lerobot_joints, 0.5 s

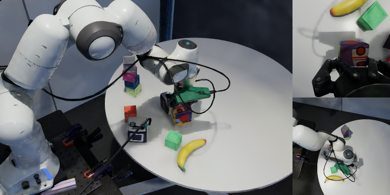R joints -18 35 10 -113 -12 148 -65, 607 -84 78, 1 -1 -100, -91 41 -1, 69. Camera -54 -715 1064, 42 56 -71, 80 -60 0
{"j1.pos": -18.0, "j2.pos": 34.8, "j3.pos": 10.0, "j4.pos": -112.6, "j5.pos": -11.7, "j6.pos": 148.0, "j7.pos": -64.9, "grip.pos": 79}

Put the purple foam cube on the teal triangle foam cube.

{"j1.pos": -17.3, "j2.pos": 27.2, "j3.pos": 15.9, "j4.pos": -111.2, "j5.pos": -10.5, "j6.pos": 137.7, "j7.pos": -69.7, "grip.pos": 33}
